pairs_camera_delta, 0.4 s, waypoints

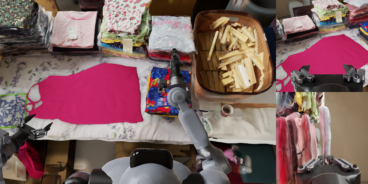R 186 -229 1188, 1 -88 48, 1 -48 -88, 13. L -421 120 1013, 32 -42 85, 91 37 -17, 90. Camera 1248, 1 -42 -91

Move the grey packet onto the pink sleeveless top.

R: position x=-45 y=+63 z=-145 rotation rx=+5.8 ry=-4.9 rz=-9.7 grip=-13
